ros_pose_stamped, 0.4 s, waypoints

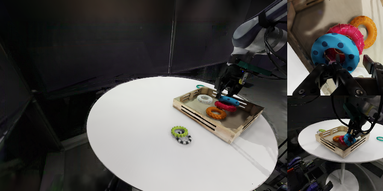R 524 -48 62, -12 42 -90, 47 82 33, 51. Camera 283 553 379, 77 -41 -49, -49 -87 -4
pose: {position: {x: 0.5239, y: -0.0481, z: 0.0622}, orientation: {x: -0.223, y: -0.948, z: -0.198, w: 0.109}}
gripper: {position: 0.0506}

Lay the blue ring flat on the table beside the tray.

pose: {position: {x: 0.5227, y: -0.0476, z: 0.0624}, orientation: {x: -0.224, y: -0.948, z: -0.198, w: 0.110}}
gripper: {position: 0.0102}
